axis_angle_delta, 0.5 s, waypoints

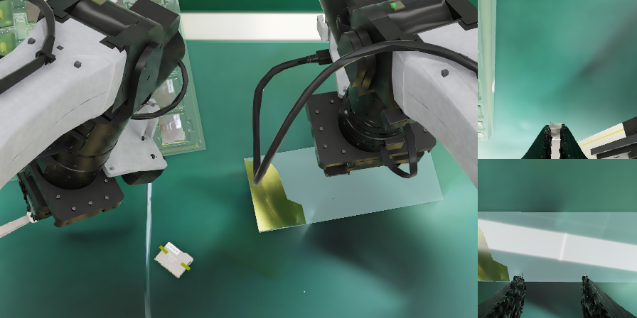R 271 -144 62, -1 0 -100, 16 -99 0, 41. L 226 150 52, -20 38 -90, -88 -47 0, 9. Camera -7 3 854, 33 -4 -94, -2 -100 4

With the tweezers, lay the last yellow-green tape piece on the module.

right position: -0.1 0.0 0.0; rotation: -0.29 0.96 -0.04 0.1; gripper: 4.2
left position: 0.0 -0.1 -1.8; rotation: -0.77 -0.64 0.02 0.6; gripper: 0.0
